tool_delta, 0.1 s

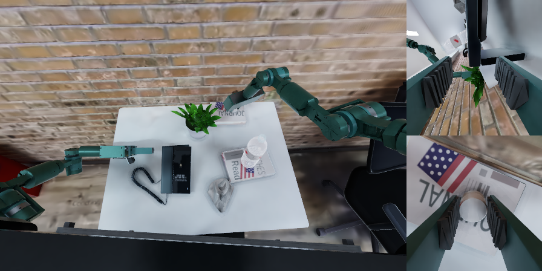R 156 754 559, -14 94 30, 91 0 42, 30. L -213 727 320, 100 8 5, -10 90 43, 48. Base. Head 3 62. Camera 818, 1 88 47, 100 -1 0

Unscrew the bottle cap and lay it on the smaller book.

R500500500500500500493 L503499503500502498499 B500500500 E500499
